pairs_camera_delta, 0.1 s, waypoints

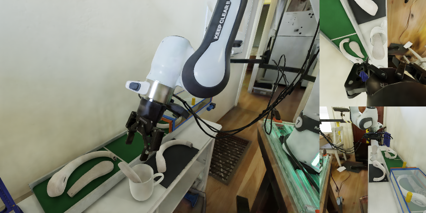R -76 136 467, -37 92 11, 60 33 -73, 87. Camera 514, 0 -91 -42

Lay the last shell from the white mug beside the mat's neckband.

position x=-6 y=+3 z=+1 rotation rx=+0.9 ry=-1.2 rz=+0.1 grip=+1
